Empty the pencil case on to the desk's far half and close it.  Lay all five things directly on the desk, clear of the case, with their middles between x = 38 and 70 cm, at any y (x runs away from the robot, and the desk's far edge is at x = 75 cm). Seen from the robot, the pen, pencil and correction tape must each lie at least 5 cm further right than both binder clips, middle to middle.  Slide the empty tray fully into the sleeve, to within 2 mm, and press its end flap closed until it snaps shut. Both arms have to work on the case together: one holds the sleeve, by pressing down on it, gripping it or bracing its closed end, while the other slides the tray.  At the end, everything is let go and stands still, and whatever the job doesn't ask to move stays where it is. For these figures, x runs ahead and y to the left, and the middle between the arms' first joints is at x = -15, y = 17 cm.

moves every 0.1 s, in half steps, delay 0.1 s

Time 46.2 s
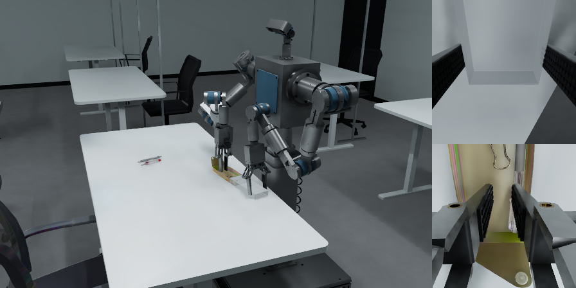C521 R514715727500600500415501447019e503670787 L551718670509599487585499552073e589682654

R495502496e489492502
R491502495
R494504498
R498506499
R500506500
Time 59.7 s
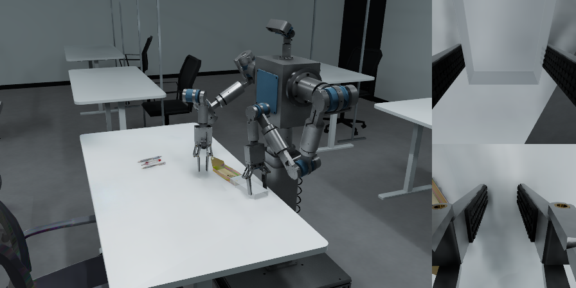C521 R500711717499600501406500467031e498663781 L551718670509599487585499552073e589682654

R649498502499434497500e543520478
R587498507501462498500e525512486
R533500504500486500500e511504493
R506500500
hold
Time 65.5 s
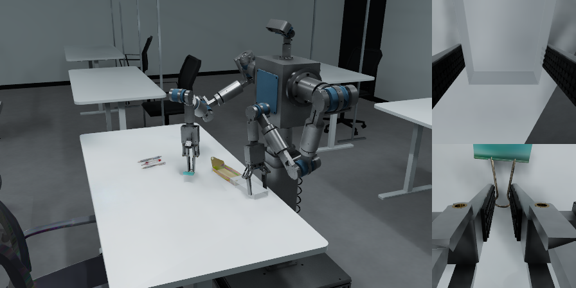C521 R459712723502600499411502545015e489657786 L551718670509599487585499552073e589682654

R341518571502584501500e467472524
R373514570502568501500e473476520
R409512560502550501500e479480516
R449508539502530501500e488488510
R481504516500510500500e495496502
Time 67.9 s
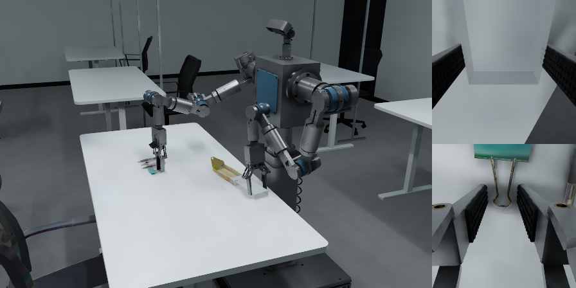C521 R433718737501600500442501581031e485653789 L551718670509599487585499552073e589682654

R500472500
R500478500
R500478500
R500474500e502492484
R500470500e501492481
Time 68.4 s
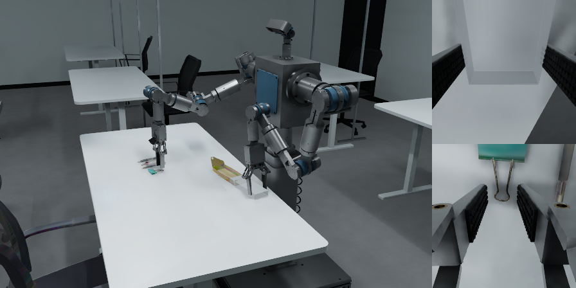C521 R433712737500600500442501581031e484651788 L551718670509599487585499552073e589682654

R501472498
R500484500
R498494499
hold
hold
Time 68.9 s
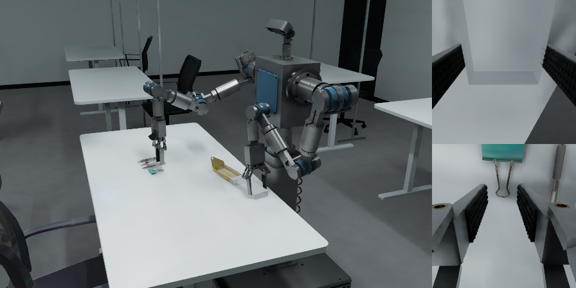C521 R433708737500600499442501581031e485651785 L551718670509599487585499552073e589682654

hold
R512500492500494500500e503502497
R542502469500476500500e512512490
R584504442502454501500e524524481
R628508422501434503500e537534475
R668510416501418503500e548542473
R700510423503406499500e555542472
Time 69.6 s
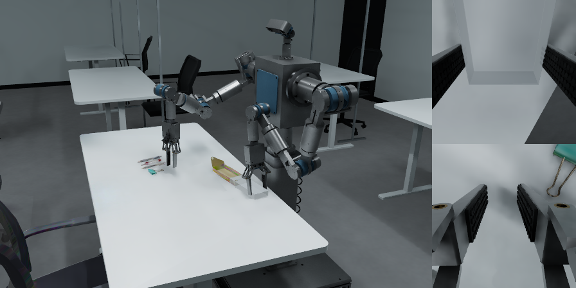C521 R464709719498600500407498537031e493657780 L551718670509599487585499552073e589682654

R721508440501400498500e558540471
R725508465501400498500e560540476
R714506488501404496500e558534477
R681502506501418496500e550526480
R637500515501438498500e540520485
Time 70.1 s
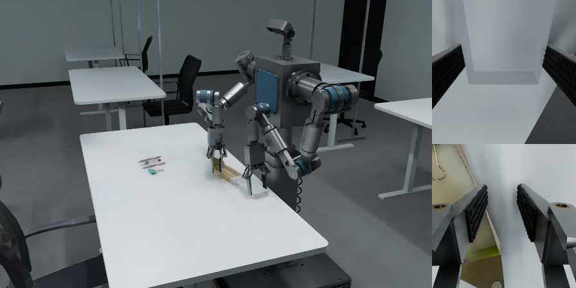C521 R514710713500600500408500460031e505665775 L551718670509599487585499552073e589682654

R581498513500462500500e524512492
R530500505500486500500e510504497
R506500502
hold
hold
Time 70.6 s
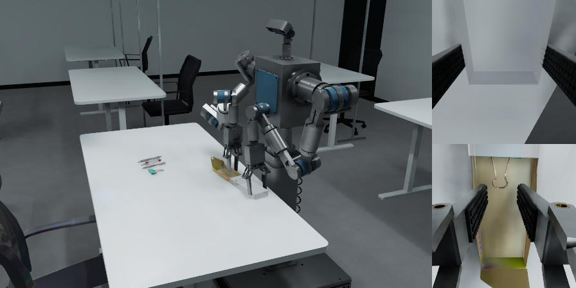C521 R525710715500600501417501445031e509667774 L551718670509599487585499552073e589682654

hold
R501504498
R504508495
R507516494500504500500
R508522490
R505526493e491502512
R503528499e488502515
R499522502
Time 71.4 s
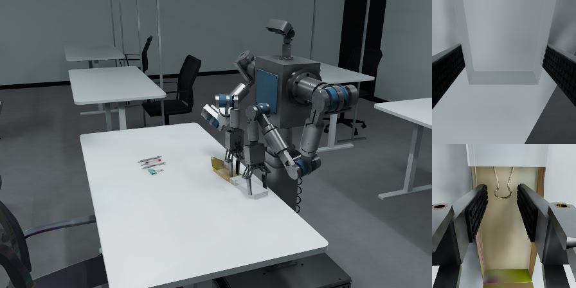C521 R526716714500600501416500446031e510668775 L551718670509599487585499552073e589682654

R500516500
R500512500
R500508500
R500506500
R500506500
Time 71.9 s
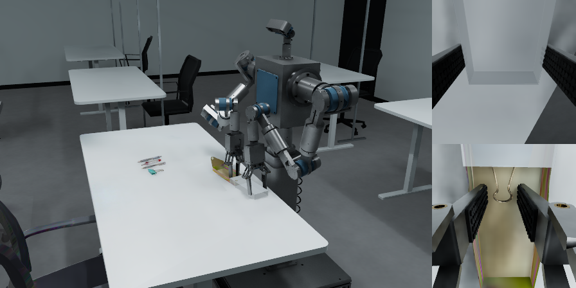C521 R526718714500600501416501446031e509669776 L551718670509599487585499552073e589682654

R500504500500502500495
R500500500500502500495
R500500500500500500494
R500500500500500500494
R500500500500500500494
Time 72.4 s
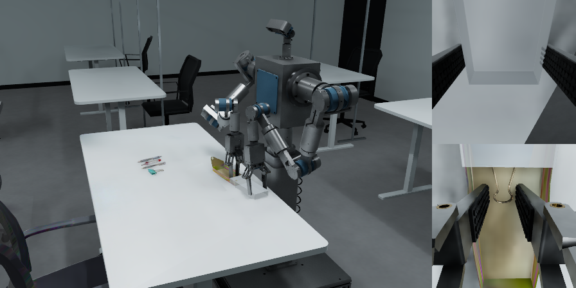C521 R526719714500600501416501446025e509669776 L551718670509599487585499552073e589682654

R500502500500500500494
R500500500500500500494
R500500500500500500494
R500502500500500500494
R500500500500500500494
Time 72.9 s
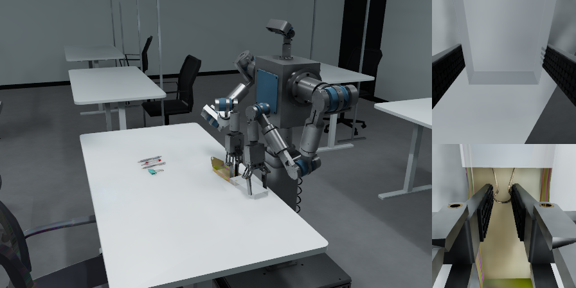C521 R526719714500600500416501446017e509669776 L551718670509599487585499552073e589682653

R500500500500500500494
R500500500500500500494
R500500500500500500495
R499502502500500500495
R499498502500500500507
R500494500
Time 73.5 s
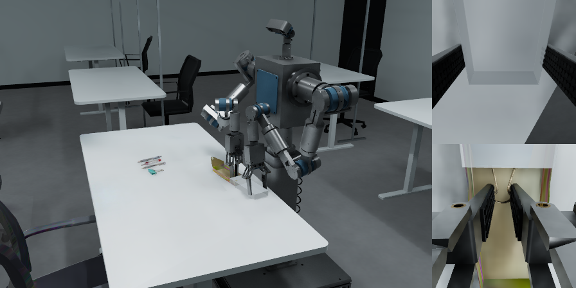C521 R526719713500600500416500446016e509669777 L551718670509599487585499552073e589682653

R492496510
R487498518e480498518
R485500522e480498520
R485500522
R485500522
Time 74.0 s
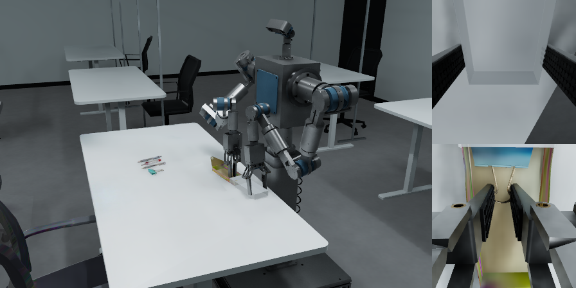C521 R523718718500600500415500447016e507669780 L551718670509599487585499552073e589682653

R487500523
R492488514
R496476505
R500472500
R500474500
